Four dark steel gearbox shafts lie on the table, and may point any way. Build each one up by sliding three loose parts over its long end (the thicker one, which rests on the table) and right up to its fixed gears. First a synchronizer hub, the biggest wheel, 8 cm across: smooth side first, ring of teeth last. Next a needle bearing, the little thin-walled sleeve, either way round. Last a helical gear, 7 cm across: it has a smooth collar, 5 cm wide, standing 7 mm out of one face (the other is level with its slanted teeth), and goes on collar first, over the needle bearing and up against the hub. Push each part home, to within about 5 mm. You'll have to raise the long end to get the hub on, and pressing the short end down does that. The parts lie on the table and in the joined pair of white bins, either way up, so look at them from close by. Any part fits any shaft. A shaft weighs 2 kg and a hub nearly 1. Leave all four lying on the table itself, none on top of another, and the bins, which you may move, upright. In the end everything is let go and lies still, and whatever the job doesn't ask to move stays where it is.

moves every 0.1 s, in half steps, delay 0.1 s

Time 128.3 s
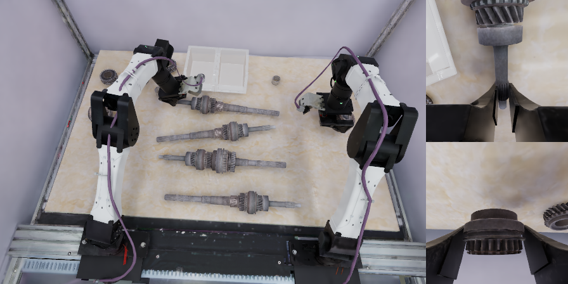C562 R611693374506600494507506600083 L468699398539592503488508401018

R442422542533492545490 L496512498
R439420546535492549490 L496512498
R439420549536492550490 L496512498
R437418553538492552490 L496516498498498497490
R432418553539492554490 L495520496496496491490
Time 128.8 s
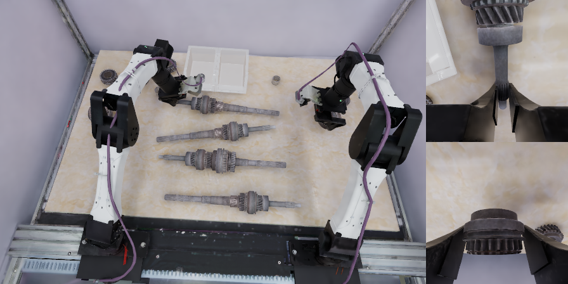C562 R601692377481598500504501600083 L468700398539592503488508401018

R429418555541492557490 L496524493497496485490
R424418556540492560490 L496526493495494482490
R421418558543492563490 L497528495495496482490
R419420559544492565490 L499528496494496480490
R415422560546490568490 L499530496494498485490
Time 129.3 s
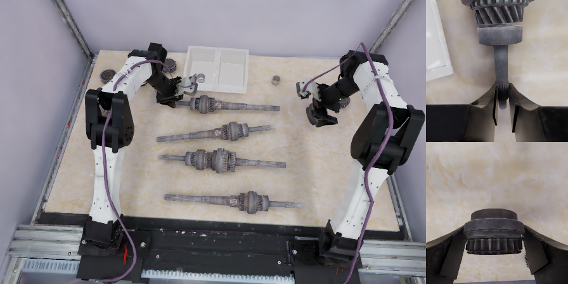C562 R590690380454589506503495600083 L468702398549587504491509401018

R412424559545490571490 L499532496495498489490
R414426563545492571490 L502534496496500493490
R418426572547494570490 L502536496496500493490
R422440563542494561490 L502538496
R427452549533494552490 L502540496
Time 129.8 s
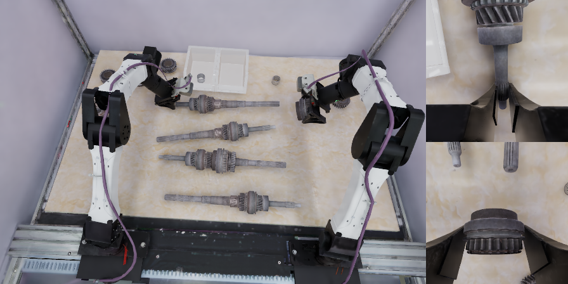C562 R578688384430570514504485599083 L467704398557582504492510401018

R433460536526494545490 L502544496494500499490
R438462530522494540490 L502546496
R438458530521494539490 L502548496
R443452534522496536490 L502548496
R450444536524496535490 L502548496495500503490
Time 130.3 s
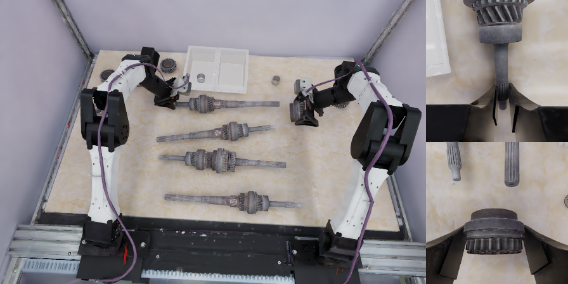C562 R574692383426566513503485599083 L467704398559581504493510401018

R458442538522498533490 L502548496495500503490
R463438537522498533490 L502548496495500503490
R463440535521498531490 L502548496493500504490
R465440534521498531490 L502542496494500506490
R466442532519498531490 L501536494494500506490
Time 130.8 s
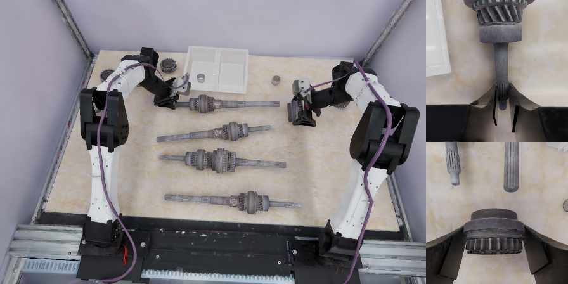C562 R572692384424564514503483598083 L467704398560580504493510401018

R467444527517498529490 L501532494494500506490
R471448522514498524490 L501528494494500506490
R475456517512498521490 L501522494494500506490
R479464512508498519490 L501518494494500506490
R482474505506498515490 L501518494494500506490
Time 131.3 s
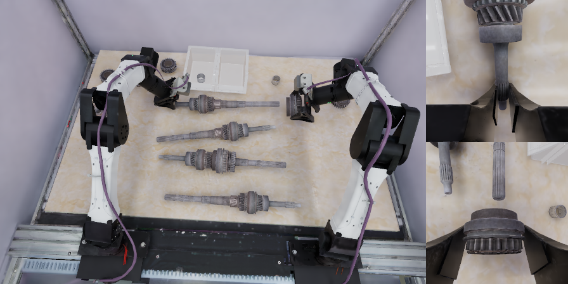C562 R570688387420557517505477597083 L467704398560580504493510401018

R487482502503498512490 L501518494494500506490
R492490498500500507490 L501518494494500506490
R496496498 L501518494494500506490
L501518494494500506490
L501518494494500506490
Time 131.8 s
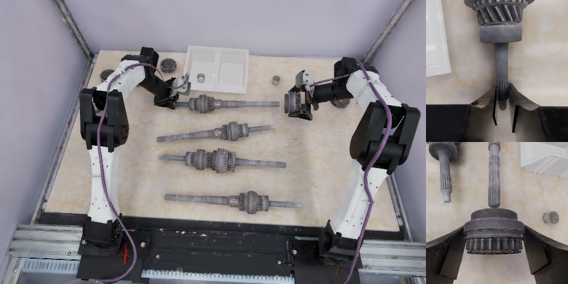C562 R568685388417552518506476597083 L467704398560580504493510401018

L501518494494500506490
L501518494494500506490
L501518494494500506490
L501518494494500506490
L501518494494500506490
L499518496494500506490
L501518494494500506490
R497504499 L501518494494500506490
R496506501499500496490 L501518494494500506490
R494508502498500494490 L499518496494500506490
R494510502497500492490 L501518497494500506490
R497512502496502491490 L501518494494500506490
R501514504497502488490 L501518494494500506490
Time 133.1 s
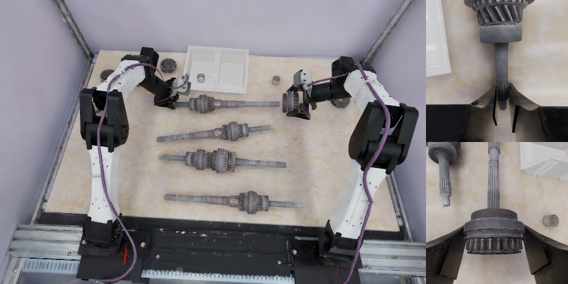C562 R566685389416552517505476597083 L467704398560580504493510401018

R501514509497504488490 L501518494494500506490
R502514511498504487490 L501518494494500506490
R498516511500504486490 L501518494494500506490
R496518512500502486490 L499518496494500506490
R493518512500502486490 L499518496494500506490
